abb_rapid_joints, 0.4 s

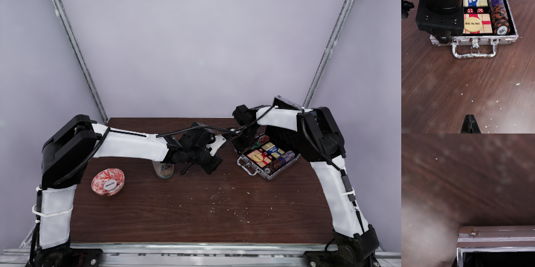R joints 26 135 110 -53 -1 -9, 446 -173 28, 16 10 -98, 58 -81 1, 13. L joints -56 116 82 -7 1 1, 305 -61 119, 40 -63 -66, -84 -54 0, 0. Camera -178 6 652, 77 1 -63, 1 -100 0
T_ROB_R: MoveAbsJ [26.2,135.0,109.7,-53.3,-1.3,-9.2], vmax, fine, tool0;
T_ROB_R: g_MoveTo 13.1;
T_ROB_L: MoveAbsJ [-56.5,116.1,81.6,-6.9,0.7,0.8], vmax, fine, tool0;
T_ROB_L: g_MoveTo 0.0;

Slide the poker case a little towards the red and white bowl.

T_ROB_R: MoveAbsJ [30.5,135.8,113.6,-55.0,-0.3,-5.1], vmax, fine, tool0;
T_ROB_R: g_MoveTo 6.8;
